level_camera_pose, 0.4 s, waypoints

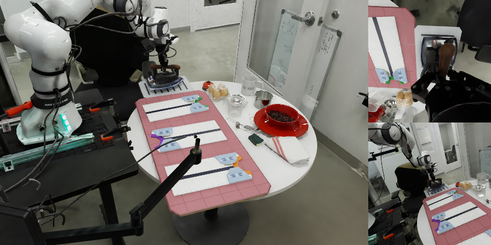R -112 772 1553, 1 100 0, -33 1 94, 27. Camera 894, 0 59 81, 100 0 0
R472693638501600500467501594027

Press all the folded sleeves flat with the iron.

R474684640500600500469500595000
